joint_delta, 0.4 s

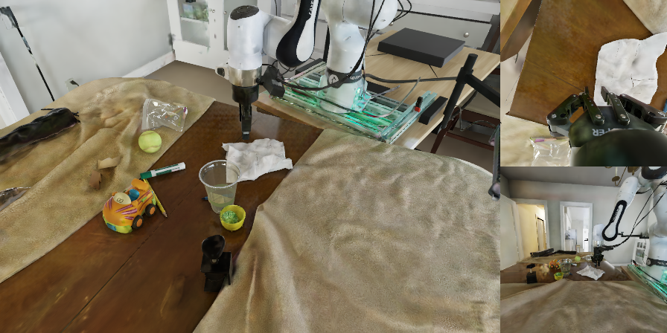R joints -13 7 1 -155 -3 161 35, 396 -80 39, 0 0 -100, 69 72 0, 35. Camera 1005 491 605, -57 -51 -64, -68 74 1

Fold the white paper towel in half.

R499511501498498512503499
